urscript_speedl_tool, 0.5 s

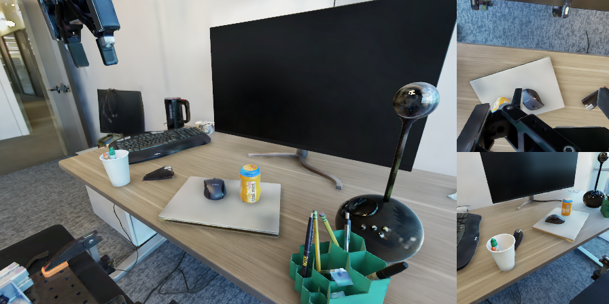R -218 -3 393, 7 99 9, -85 2 53, 83. Camera 383, -1 37 93, 100 3 0

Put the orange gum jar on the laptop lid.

speedl(in_tool([-0.088, -0.052, 0.065, -0.01, 0.04, 0.06]), a=5)
rq_move(17)
